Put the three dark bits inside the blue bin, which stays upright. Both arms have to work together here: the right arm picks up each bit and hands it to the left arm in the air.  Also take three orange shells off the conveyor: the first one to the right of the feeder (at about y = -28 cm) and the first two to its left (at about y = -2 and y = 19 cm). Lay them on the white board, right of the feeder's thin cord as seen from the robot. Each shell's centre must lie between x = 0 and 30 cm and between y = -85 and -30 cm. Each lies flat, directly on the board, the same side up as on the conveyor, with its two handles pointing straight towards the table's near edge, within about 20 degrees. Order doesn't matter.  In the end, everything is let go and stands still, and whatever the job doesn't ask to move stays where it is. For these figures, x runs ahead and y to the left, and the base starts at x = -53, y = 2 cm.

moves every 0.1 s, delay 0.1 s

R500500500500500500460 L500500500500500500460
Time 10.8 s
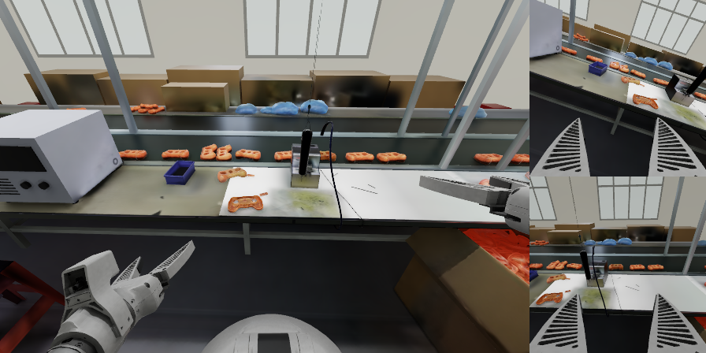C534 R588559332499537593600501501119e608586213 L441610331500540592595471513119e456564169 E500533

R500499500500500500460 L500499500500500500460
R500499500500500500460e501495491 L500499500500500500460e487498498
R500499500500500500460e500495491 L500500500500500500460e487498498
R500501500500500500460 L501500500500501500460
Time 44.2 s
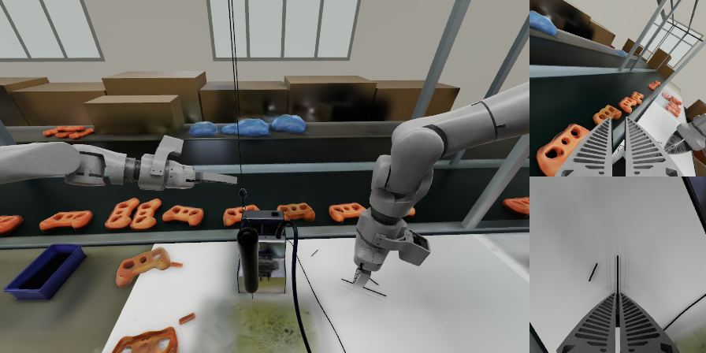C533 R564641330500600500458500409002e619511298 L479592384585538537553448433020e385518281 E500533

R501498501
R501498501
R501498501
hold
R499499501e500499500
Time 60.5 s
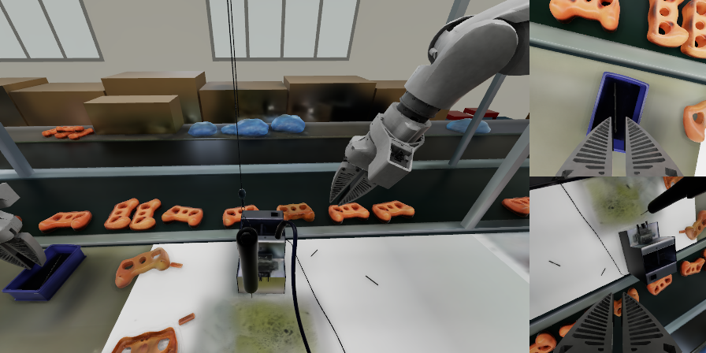C532 R544583354473593524409467526013e629493278 L350625338507599509596491525019e388498280 E500533

R509528514492511498500e487492523
R511542520490516496500e480491535
R512555523488518494500e472495546
R510567522488519492500e466502554
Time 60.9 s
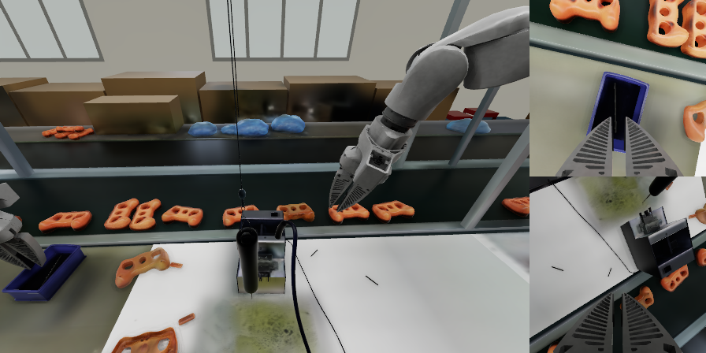C532 R548595360480596517414474544013e623492288 L350625338507599509596491525019e388498280 E500533

R505575518489518491500e460512557
R498578510490516491500e457521555
R492575503491513492500e457528549
R488567497492510493500e461531540
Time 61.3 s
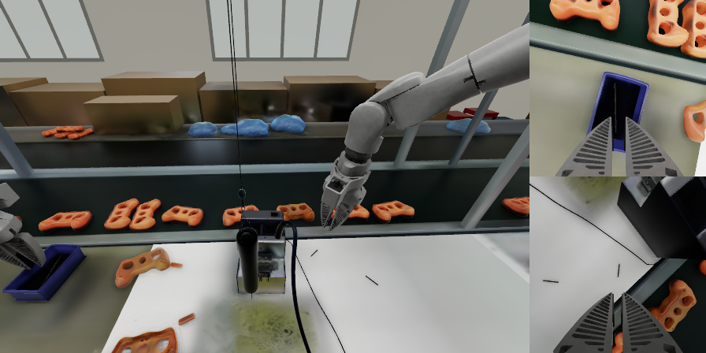C532 R549622367493600506425491566013e609496307 L350625338507599509596491525019e388498280 E500533

R488554494494508495500e468529529
R491535494497505497500e480519517
R496515497e491509507
R498503500
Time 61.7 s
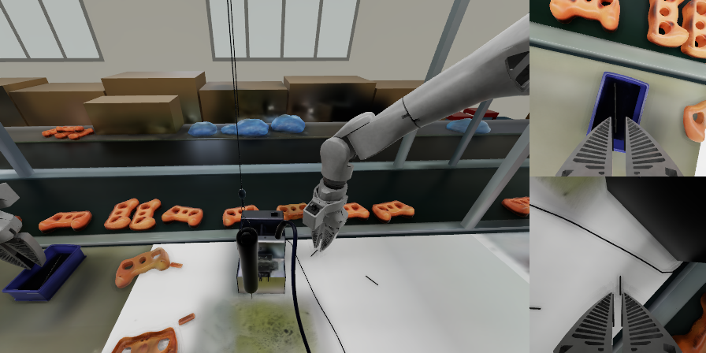C532 R545640365500600500431500573013e598505318 L350625338507599509596491525019e388498280 E500533

R499500502
R499500502
R498500502
R499500502
hold
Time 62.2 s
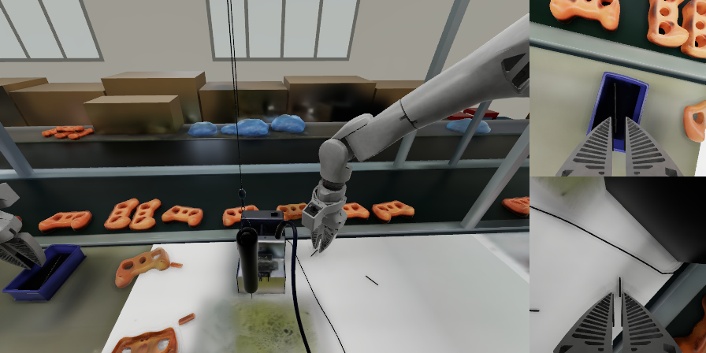C532 R545641365500600500432500573013e598505318 L350625338507599509596491525019e388498280 E500533

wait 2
R499501500
R499502500
R499502500
R499502500
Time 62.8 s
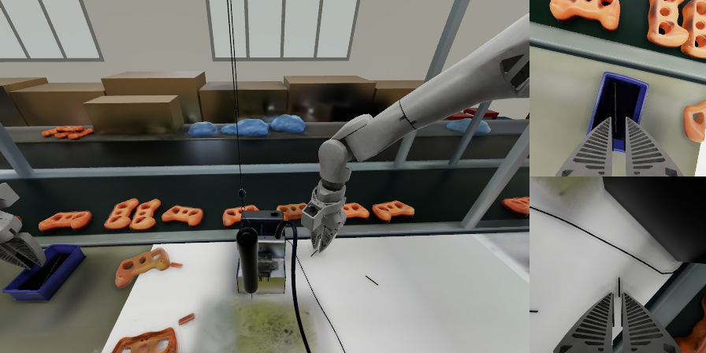C532 R545641365500600500432500573013e597505318 L350625338507599509596491525019e388498280 E500533

R499502500
R499503500
R499503500
R499503500
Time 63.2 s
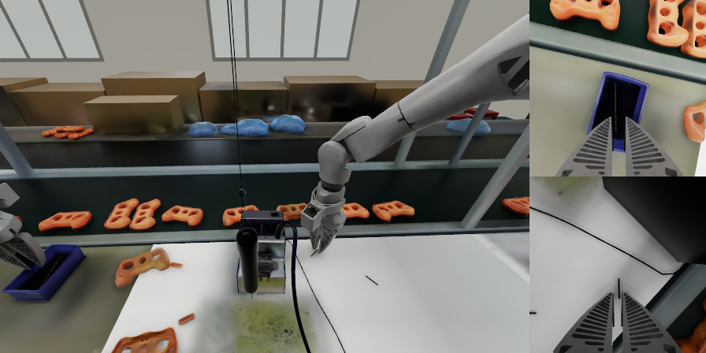C532 R544642365500600500432500573013e597506318 L350625338507599509596491525019e388498280 E500533

R499502501
R499502501
R499502500
hold
